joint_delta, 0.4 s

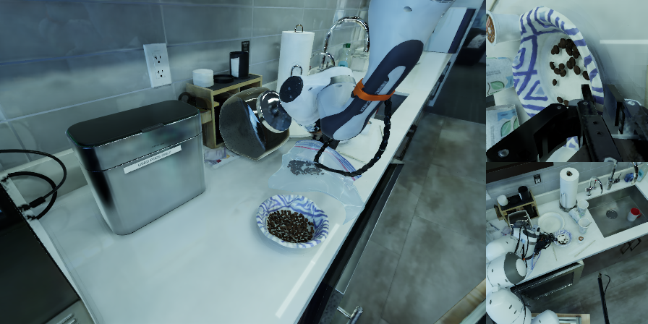R joints 41 35 -33 -116 -52 137 39, 614 -44 23, 22 -74 -64, -18 61 -77, 20. Camera 81 566 402, 75 -38 -54, -44 -90 1

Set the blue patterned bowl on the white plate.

R501497499496500500499491
